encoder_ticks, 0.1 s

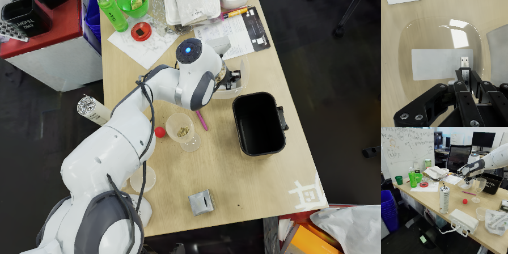R joints 1 81 -33 -52 31 142 154, 797 -277 40, 23 -26 -94, 0 -96 26, 16. Camera 386 -284 825, 29 17 -94, 3 -99 -17
2059,2969,1668,1454,2399,3659,3797,16

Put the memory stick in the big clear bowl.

2047,2974,1663,1474,2406,3647,3809,0
